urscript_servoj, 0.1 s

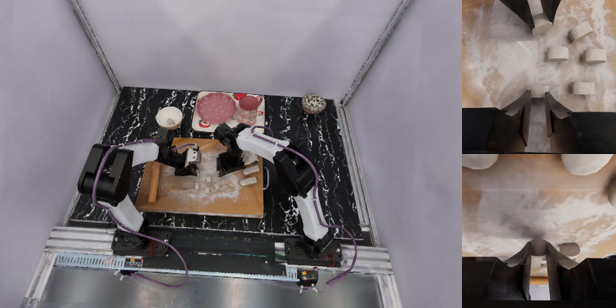R joints 44 126 96 -59 -8 112, 277 40 38, -7 12 -99, -93 -37 2, 19. L joints -11 98 47 -24 52 73, 276 141 40, 2 -81 -59, -100 0 -3, 18. Camera -162 1 934, 51 0 -86, 4 -100 2
servoj([0.7675, 2.2013, 1.6776, -1.0238, -0.1325, 1.9561]) # right
rq_move(201) # right
servoj([-0.1920, 1.7059, 0.8183, -0.4216, 0.9118, 1.2748]) # left
rq_move(203) # left

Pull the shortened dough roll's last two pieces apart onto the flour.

servoj([0.7814, 2.2068, 1.6631, -0.9996, -0.1327, 1.9733]) # right
rq_move(255) # right
servoj([-0.1794, 1.7194, 0.8077, -0.4378, 0.9535, 1.2797]) # left
rq_move(255) # left
